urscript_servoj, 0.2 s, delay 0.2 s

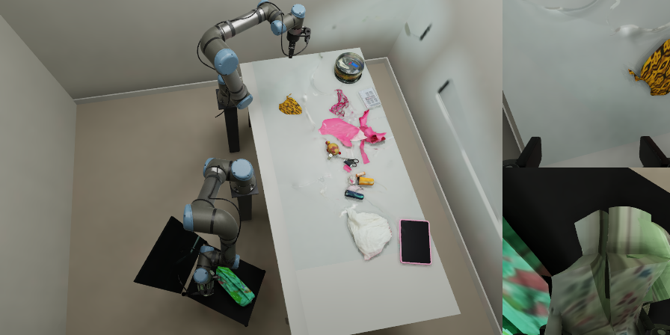R joints -198 -145 -108 -19 90 -16, -295 -800 -219, 0 0 -100, -100 4 0, 54. L joints -63 -77 -107 -87 92 43, 406 376 299, -1 0 -100, -28 -96 0, 88. Camera -65 -995 1866, 6 39 -92, 99 -16 0
servoj([-3.4511, -2.5281, -1.8881, -0.3234, 1.5783, -0.2706]) # right
rq_move(98) # right
servoj([-1.0940, -1.3397, -1.8717, -1.5106, 1.6019, 0.7534]) # left
rq_move(0) # left

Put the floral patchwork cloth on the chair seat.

servoj([-3.4513, -2.5945, -1.8622, -0.2823, 1.5782, -0.2707]) # right
rq_move(207) # right
